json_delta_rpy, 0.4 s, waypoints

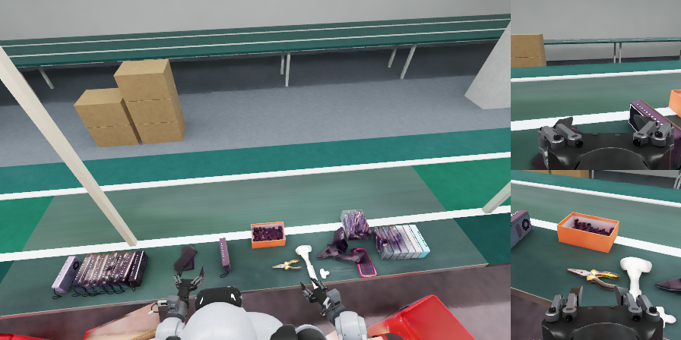R 306 -308 136, 78 26 -56, 33 -94 2, 48. L 421 200 143, 95 -16 -26, -16 -99 3, 90. Camera -112 -68 1282, 70 -5 -71, -9 -100 -2

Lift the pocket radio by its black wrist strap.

{"right": {"position": {"x": 13.7, "y": 52.9, "z": -11.8}, "rotation": {"roll": -0.2, "pitch": -1.4, "yaw": 9.8}, "grip": 0.21}}
